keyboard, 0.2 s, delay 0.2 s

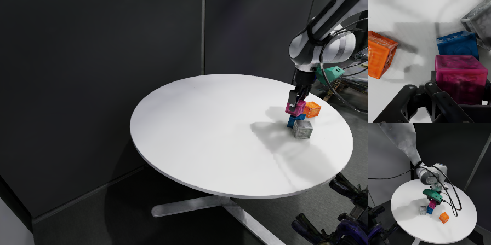R 456 451 754, 0 100 0, -79 0 -62, 54. Camera 533, -2 56 83, 100 4 0

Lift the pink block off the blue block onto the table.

> a1 r10 s1 x40
